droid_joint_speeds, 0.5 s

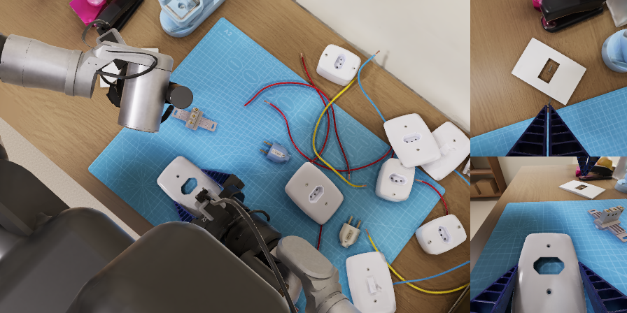R joints -43 -31 91 -86 11 -6 -45, 197 139 10, 1 91 -42, 100 -1 1, 84. L joints -32 66 -52 -120 38 94 -45, 291 354 67, 14 42 -90, 96 -29 1, 5. Camera 152 -17 1127, 14 11 -98, 64 -77 0

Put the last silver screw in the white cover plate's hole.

[0.00, 0.00, 0.00, 0.00, 0.00, 0.00, 0.00, 0.34, 0.05, 0.06, -0.04, 0.09, -0.09, -0.12, 0.06, 1.00]
